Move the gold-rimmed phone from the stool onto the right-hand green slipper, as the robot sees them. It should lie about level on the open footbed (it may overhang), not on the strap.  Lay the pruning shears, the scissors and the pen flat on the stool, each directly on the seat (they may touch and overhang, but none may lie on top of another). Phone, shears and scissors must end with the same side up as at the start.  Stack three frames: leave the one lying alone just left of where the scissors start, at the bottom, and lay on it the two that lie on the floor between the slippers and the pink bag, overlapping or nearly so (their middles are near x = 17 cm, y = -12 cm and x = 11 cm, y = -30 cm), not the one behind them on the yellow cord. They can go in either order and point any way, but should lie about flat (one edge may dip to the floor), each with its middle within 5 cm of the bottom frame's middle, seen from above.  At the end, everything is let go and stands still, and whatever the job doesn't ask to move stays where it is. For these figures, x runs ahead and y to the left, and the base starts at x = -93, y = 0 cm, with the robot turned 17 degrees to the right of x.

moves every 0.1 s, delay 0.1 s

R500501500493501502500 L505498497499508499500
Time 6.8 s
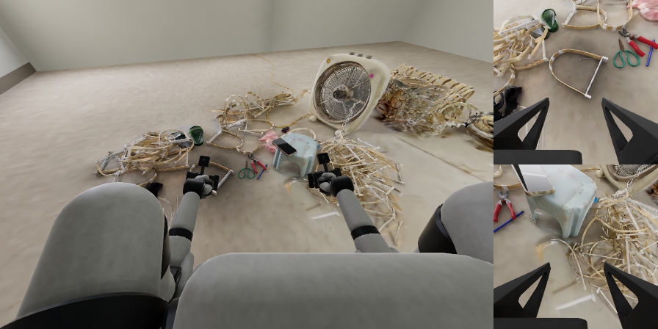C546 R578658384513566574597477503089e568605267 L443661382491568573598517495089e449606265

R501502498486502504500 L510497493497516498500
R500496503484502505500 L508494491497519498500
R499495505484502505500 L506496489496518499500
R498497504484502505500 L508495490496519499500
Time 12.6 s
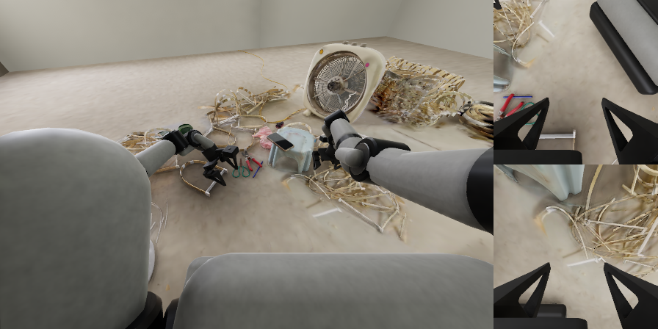C546 R587646377500600508600500502089e563563304 L485632354554579472454499411089e431569284

B517508487
B517507486
B518507486
B518507486
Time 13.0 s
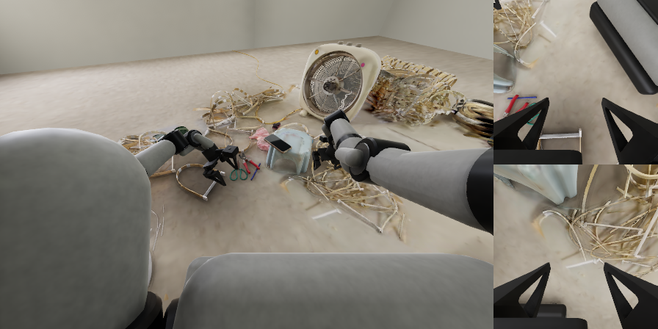C546 R586643380500600508600500502089e562560308 L485629357554579472454499411089e431566288

B518507486
B518508486
B518508487
B518508487
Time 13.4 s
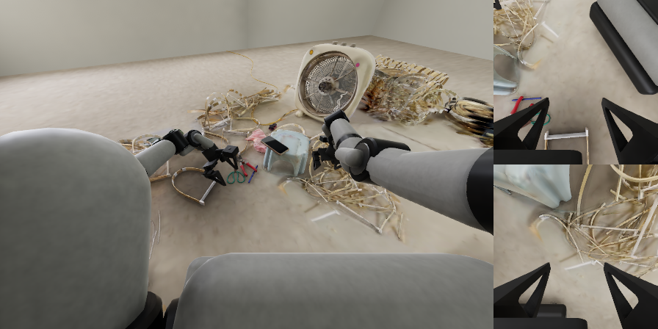C546 R588643382500600508600500503089e565560310 L487629359555579472455499411089e433566289

B518507487
B518507486
B517507486
B517507486
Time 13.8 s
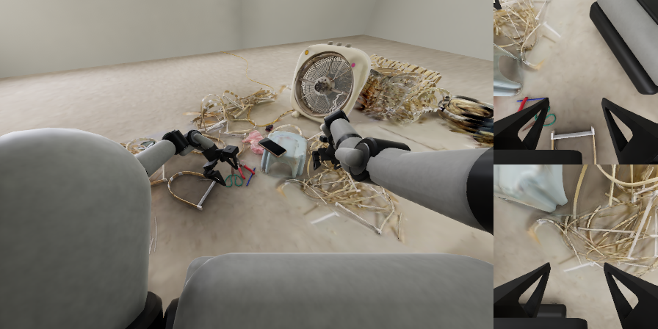C546 R589642382500600508600500503089e566558310 L488628359555579472455499411089e434565289

B517508486
B518508486
B518508486
B518507487
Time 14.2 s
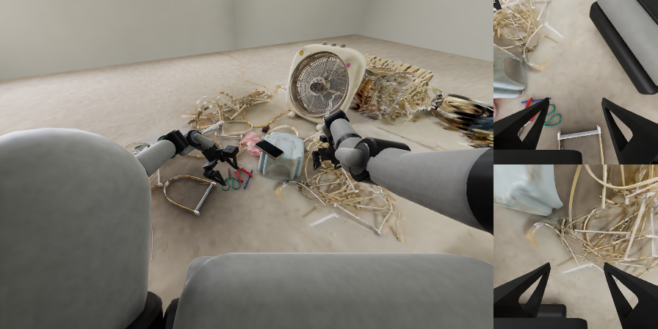C546 R589649380500600508600500503089e565565308 L488634357555579472455499411089e434571287

B518507487
B518507487
B518507486
B517508486
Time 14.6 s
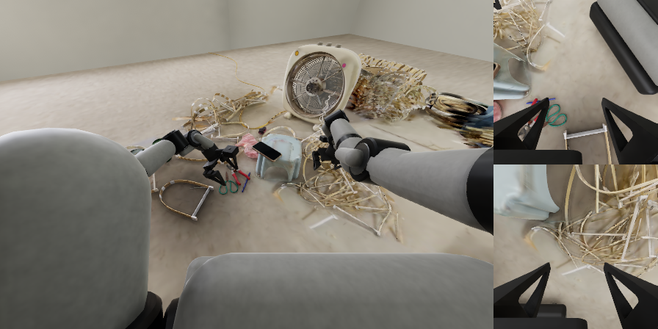C546 R584640382500600508600500504089e561556309 L483626358555579472456499410089e429562287

B517508486
B517508486
B518507486
B518507486
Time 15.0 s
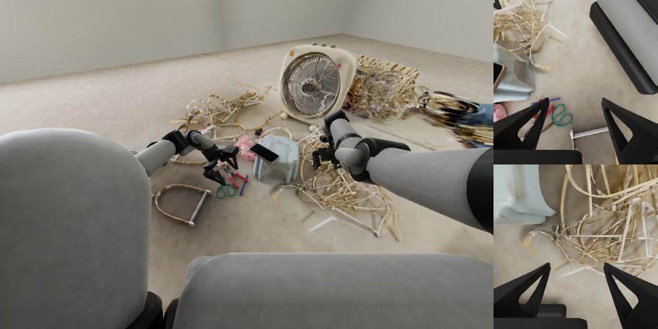C545 R590646382500600508600500502089e566562310 L489632359554579472454499411089e434568290

B518507486
B518508487
B517508487
B517508487
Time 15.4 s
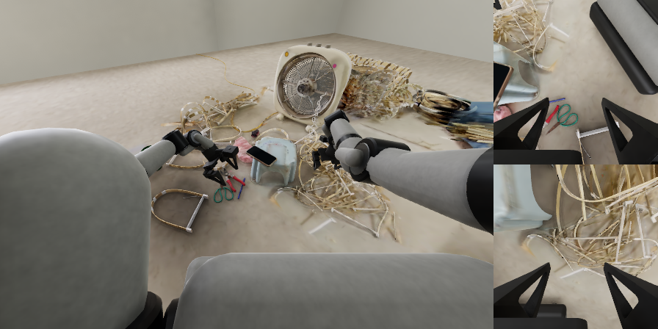C546 R587641382500600508600500502089e563558310 L486627359554579472455499411089e432564289

B517507486
B518507486
B518507486
B518508486
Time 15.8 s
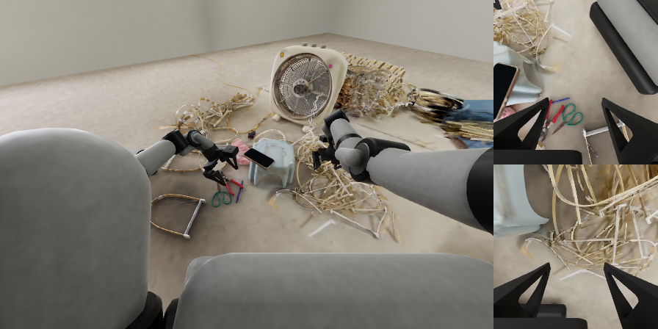C545 R585641384500600508600500502089e561558312 L484627361554579472455499411089e429564291

B518508486
B517508486
B517507487
B517507487
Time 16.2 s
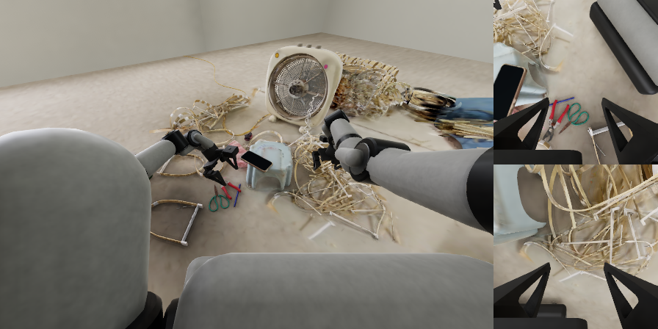C546 R586645383500600508600500502089e562561310 L484631360554579472454499411089e430567290

B517507486
B518508486
B518508486
B518508486
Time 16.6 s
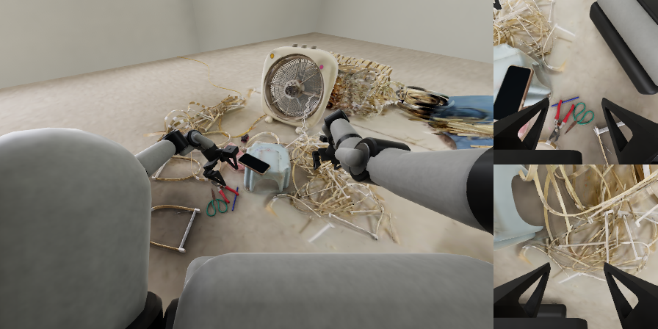C546 R586643382500600508600500502089e563559310 L485628359554579472454499411089e431565290

B518508486
B517507487
B517507487
B517507486
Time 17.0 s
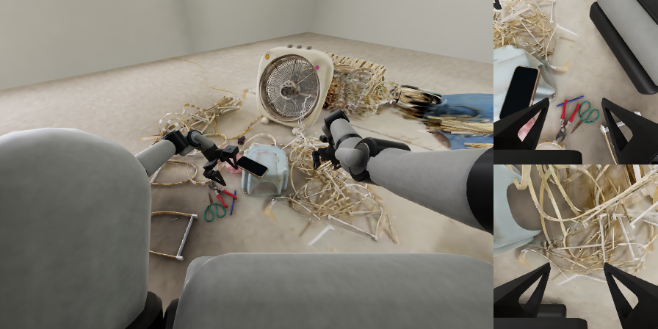C546 R589640380500600508600500502089e565557307 L488626357554579472454499411089e433563287

B517507486
B518507486
B518507486
B518507486
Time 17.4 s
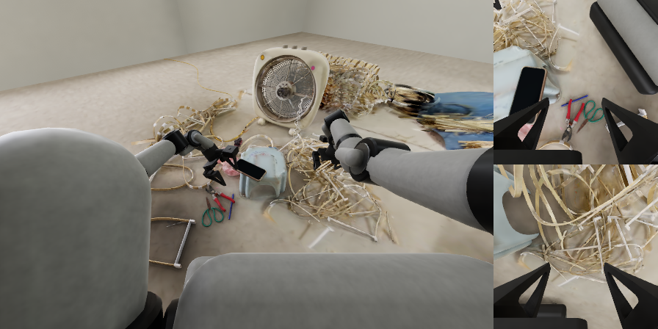C546 R587642383500600508600500502089e563558311 L486627360554579472455499411089e432564290

B518507487
B518507486
B518507487
B518506486
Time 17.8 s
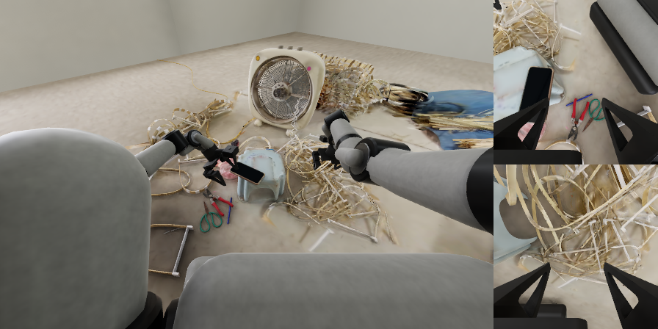C546 R586641382500600508600500503089e563558309 L485627358555579472455500411089e431564287

B518506486
B518506486
B518506486
B518506486
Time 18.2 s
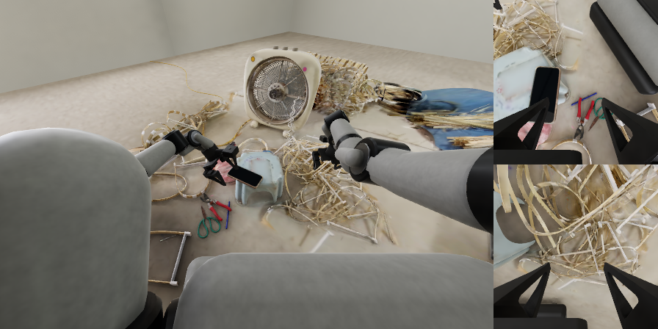C546 R589644383500600508600500502089e564560311 L487629361554579472454500411089e433566291

B518506486
B518506486
B518506487
B518506487
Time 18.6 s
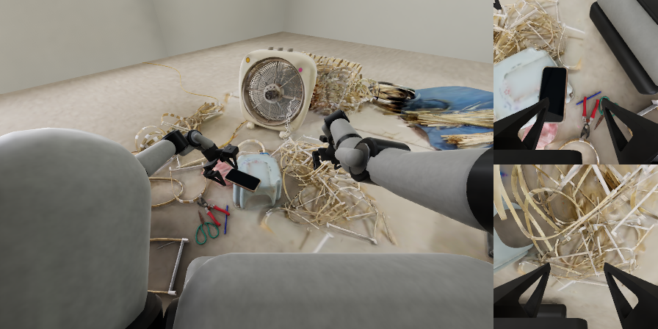C546 R583643386500600508600500502089e559560313 L482629363554579472454500411089e427566293

B518506487
B518506486
B518506486
B518506486
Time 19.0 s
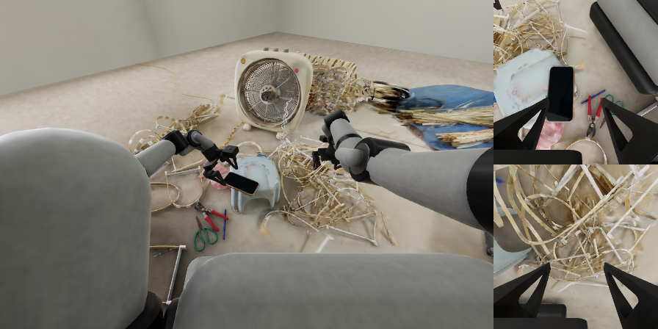C547 R589648377500600508600500500089e564564305 L487634356554579471453500412089e432570287

B518506486
B518506486
B514504490
B509503495
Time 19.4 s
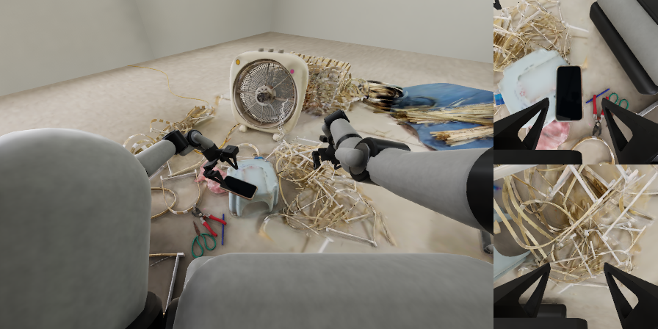C546 R588644384500600508600500502089e564561311 L487630361554579472454500411089e432567291

hold
hold
hold
hold
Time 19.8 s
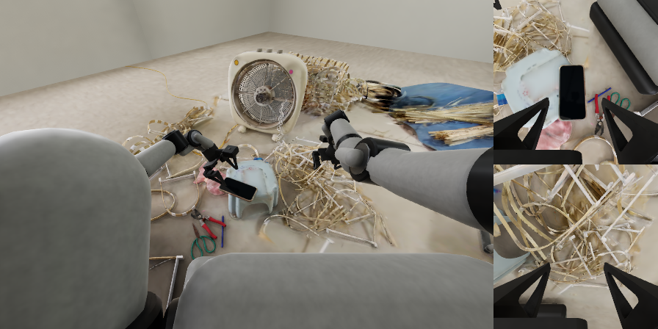C546 R587642382500600508600500502089e563558310 L486627359554579472455500411089e432564290

L496513504500499500500
L492527509500498500500
L494526506
L499524503499499499500
L499525506e518502513
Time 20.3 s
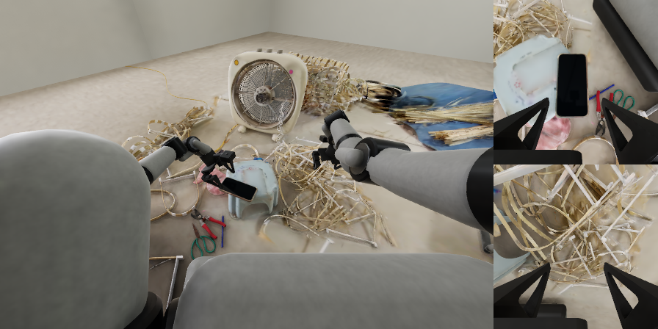C546 R587642382500600508600500502089e563558310 L482636361555579473457499410089e436567291

L499525503e518500513
L502520500
L504511502
L503509502
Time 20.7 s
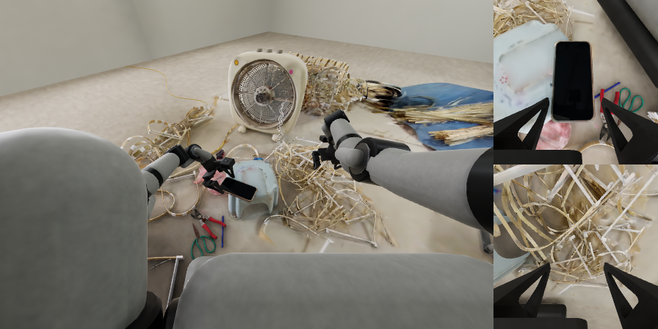C546 R587642382500600508600500502089e563558310 L482645362555579473457499410089e442569295

L501505500
L501503499
L501501500500500500460
L501501499500500500460
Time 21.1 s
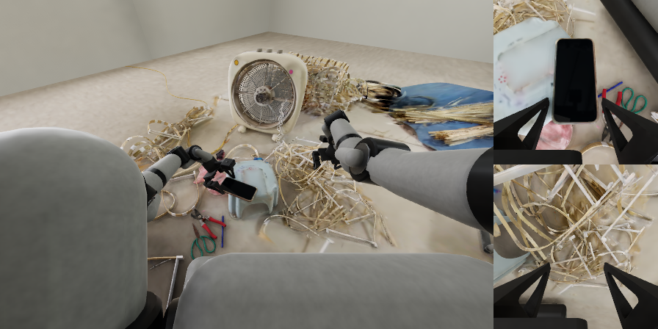C546 R587642382500600508600500502089e563558310 L482646363555579473457500410082e444569296

L500501499500499500460
L500501500500499500460e500496502
L501501500501500500460e501496502
L499501500500500500460
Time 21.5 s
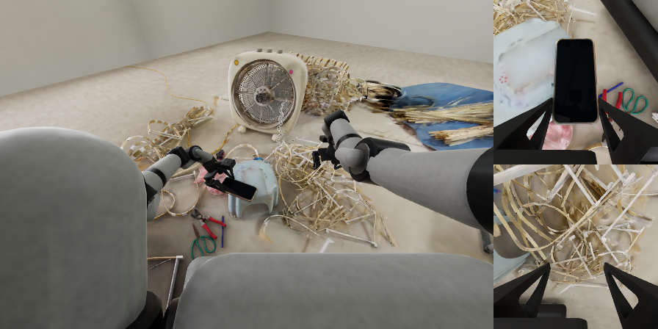C546 R587642382500600508600500502089e563558310 L482646363556579474457500410074e444569296

L499491500
L500483498
L500475500
L497471506
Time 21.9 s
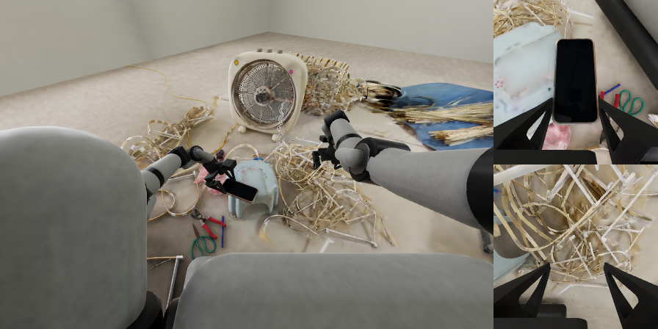C546 R587642382500600508600500502089e563558310 L483644361555578472456498410074e442568295

L497479506
L499489503e497489502
L501496500e500492502
L500495503
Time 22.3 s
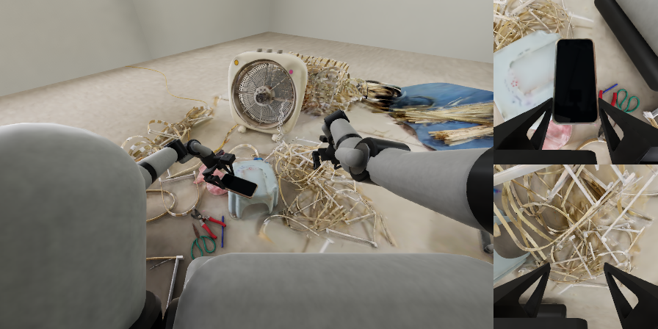C546 R587642382500600508600500502089e563558310 L482639362555579473456499410074e438564295

L499494505
L500494504
L500495503
L501497501
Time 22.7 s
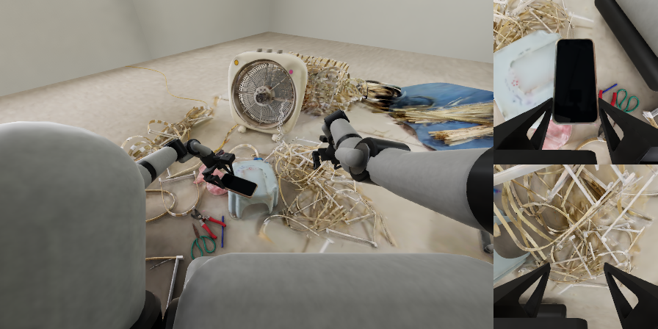C546 R587642382500600508600500502089e563558310 L482638362555579473457499410074e438564295

hold
hold
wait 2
L487501507500492500490
L474502514500483500490
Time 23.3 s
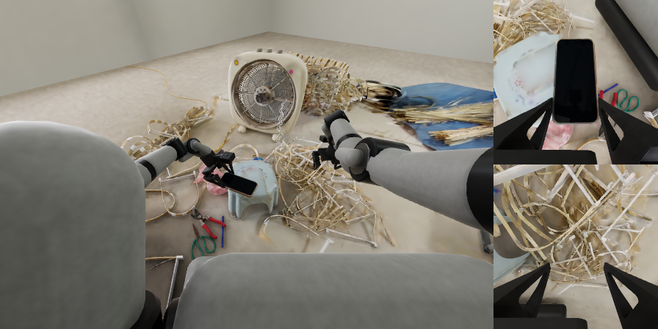C546 R587642382500600508600500502089e563558310 L482638363556578474458501409074e438563295

L464504515499479501490
L461504514499479501490
L465503515500480500490
L466503515500480500490
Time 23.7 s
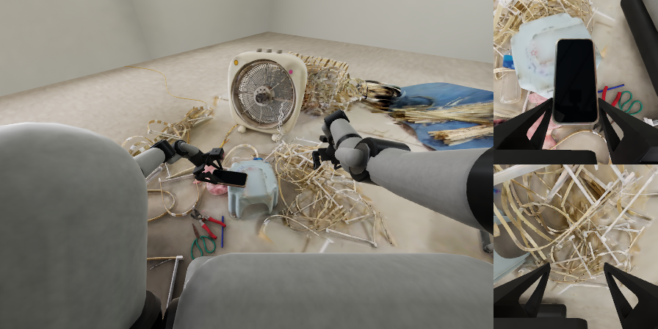C546 R587642382500600508600500502089e563558310 L471639370561578490484500401074e434562292

L465503515499480501490
L464504515499480501490
L465503515500479500490
L465503514500479500490
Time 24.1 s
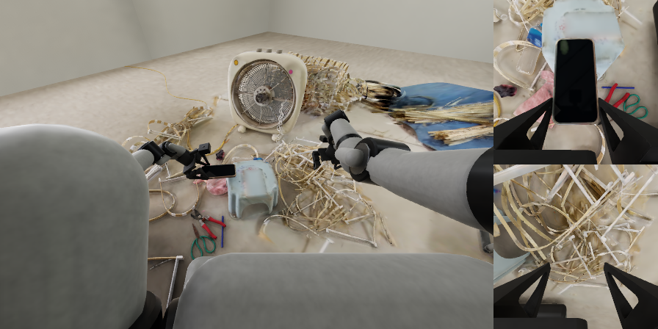C546 R587642382500600508600500502089e563558310 L458639377561578508512501401074e432562291

L465504511499480500490
L465504510499480500490
L468504507499480500490
L469505505499480500490
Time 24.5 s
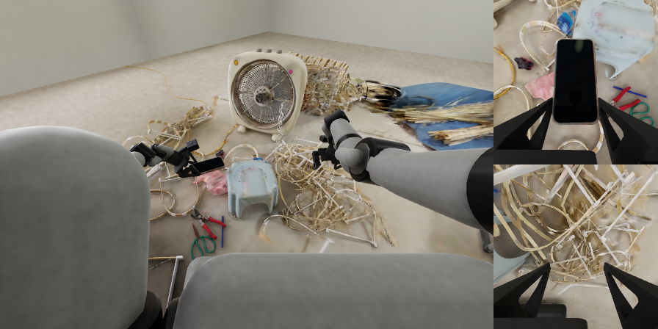C546 R587642382500600508600500502089e563558310 L445641383557578525540500408074e430561289

L469506503500480501490
L473504504500480501490
L474503502500481500490
L473504499500481500490
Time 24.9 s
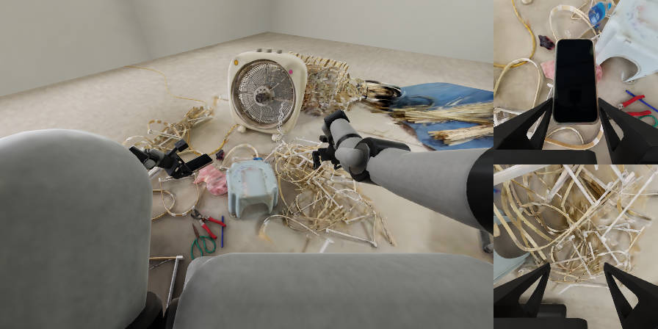C546 R587642382500600508600500502089e563558310 L433643385547579540566500425074e427562287

L473504496500481500490
L473504494500481500490
L475503494500481500490
L475503492500481501490
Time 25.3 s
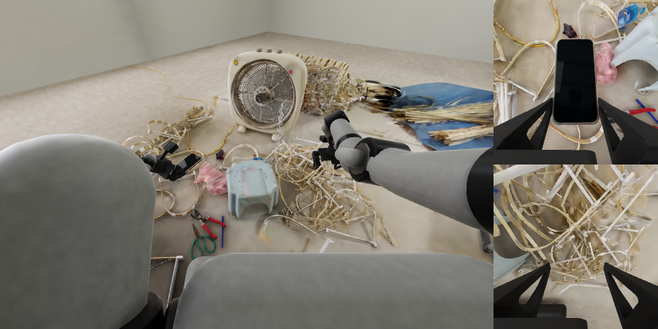C546 R587642382500600508600500502089e563558310 L423645384534578552584499446074e424562283

L477503490500481501490
L476504488500481500490e492507484
L476504487499481500490e493508484
L477506484499481501490
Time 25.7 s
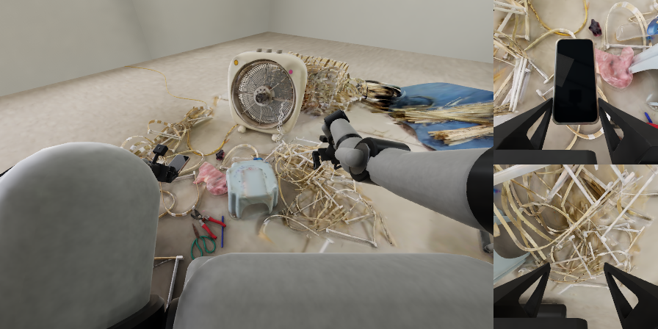C546 R587642382500600508600500502089e563558310 L413646381518578560596499472074e421564278

L480506483499481500490
L480504484500481500490
L479502482500481501490
L479504479500481501490
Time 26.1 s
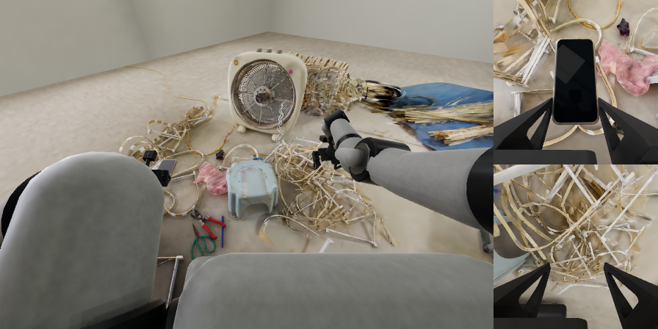C546 R587642382500600508600500502089e563558310 L405649374500579562600499501074e419566273

L480505476499481501490
L480505475500481501490
L481503476501481500490
L481503475500481500490
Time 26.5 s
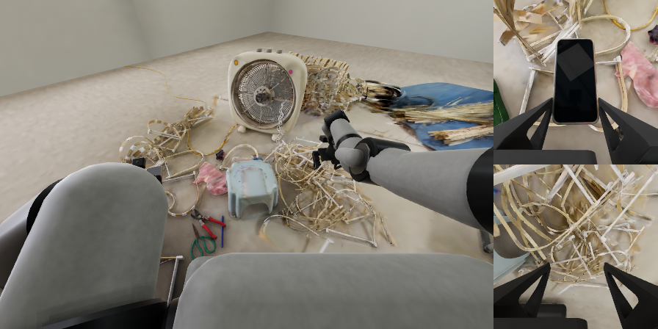C546 R587642382500600508600500502089e563558310 L397651365483579559596499529074e417567268

L488502485500490501490
L483494490500490503490
L478488495503487503490e508456530
L479487493502487503490e510462526
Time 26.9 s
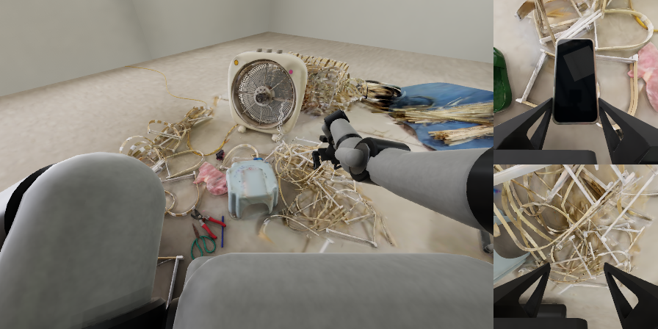C546 R587642382500600508600500502089e563558310 L394656356474581553589498546074e416560270

L483482505504492503490
L493484511504495501490
L497495502502495500490
L496502493500495501490
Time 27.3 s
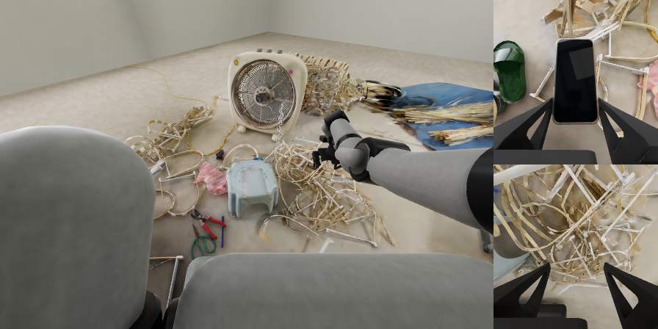C546 R587642382500600508600500502089e563558310 L389652354466579551583499556074e419551276

L493500494500495501490
L493495500502495501490
L494494501502495501490
L495497497501495501490
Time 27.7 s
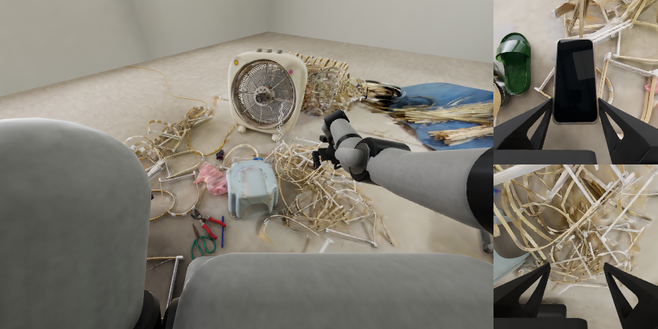C546 R587642382500600508600500502089e563558310 L387653351462579548578499563074e421549278

L497499498
L498497503
L498497504
L498497503
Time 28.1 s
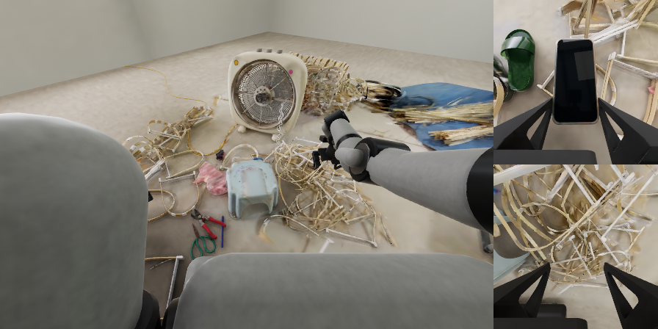C546 R587642382500600508600500502089e563558310 L386654349460579546576500565074e422548279

L498497503
L498497503
L498497502
L499498501
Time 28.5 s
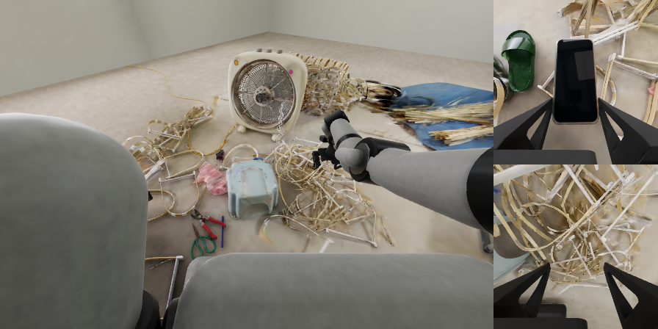C546 R587642382500600508600500502089e563558310 L386653350460579546575500566074e422548280

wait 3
B504503503
B507506505
B510509508
B512512509
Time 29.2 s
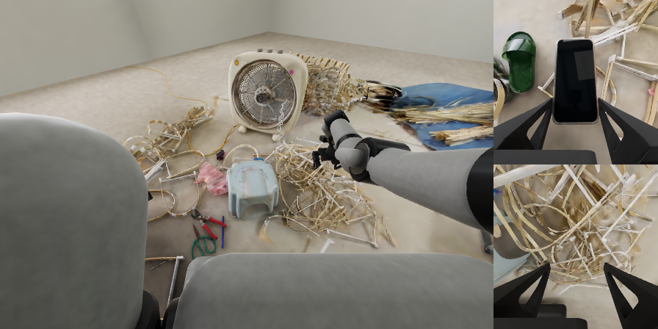C546 R586642383500600508600500503089e563558310 L385653350460579547575500566074e421548280

B512513509
B512513509
B512513509
B509510507
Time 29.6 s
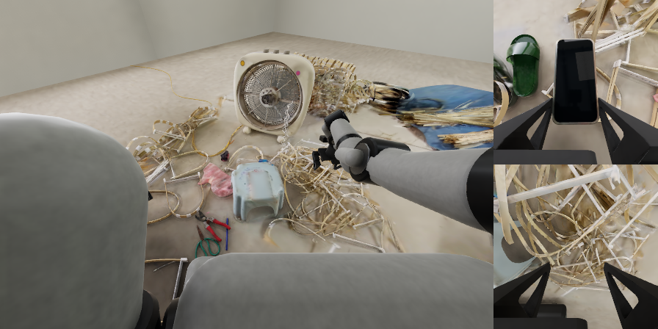C546 R585638383500600508600500503089e562555310 L384650349459579546575500566074e421545279

B506507504
hold
hold
hold
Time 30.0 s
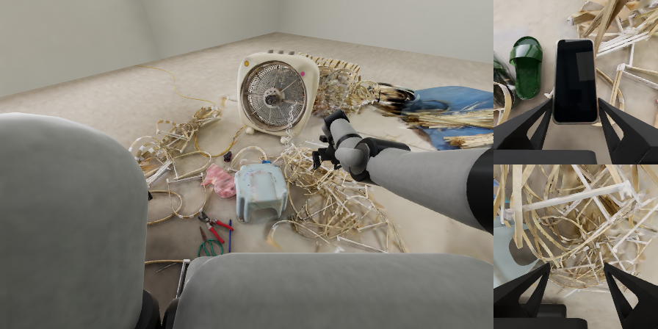C546 R586642381500600508600500502089e562559308 L385654349460579547576500565074e421549278

hold
L489500490500499499490
L479500479500497499490
L469500470499496500490
L476500477499497501490
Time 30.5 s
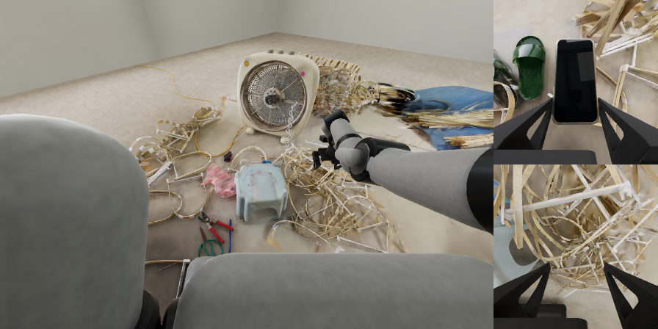C546 R586642381500600508600500502089e562559308 L381654346460579547575499566074e420549277

L480501479499494500490
L477502476500491499490
L471502471499490500490
L478500478499494501490
